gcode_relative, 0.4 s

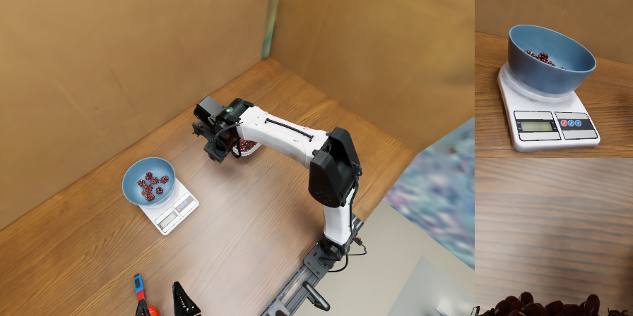R 452 -177 127, 26 8 -96, 22 -97 -2, 40. L 232 177 181, 93 -36 -9, -31 -88 35, 89. Camera 152 25 766, 33 -33 -88, -68 -73 1

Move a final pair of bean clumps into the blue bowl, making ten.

T1 G91 G1 X7.8 Y45.8 Z5.1 A0.5 B-2.4 C1.7 S37.3
